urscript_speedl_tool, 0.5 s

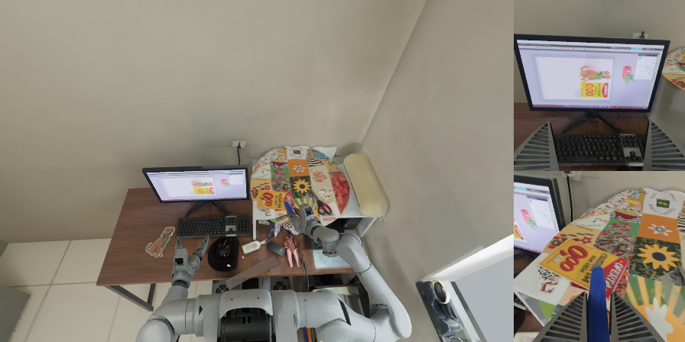R 167 1070 614, -29 62 73, 93 0 37, 30. L -295 1070 477, -1 37 93, 100 -3 3, 119. Camera 1398, 0 77 63, 100 1 0

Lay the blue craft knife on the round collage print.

speedl(in_tool([0.021, 0.098, 0.062, -0.23, -0.01, 0.19]), a=5) # right
rq_move(237) # right
speedl(in_tool([0.000, 0.000, 0.000, 0.00, 0.00, 0.00]), a=5) # left
rq_move(2) # left
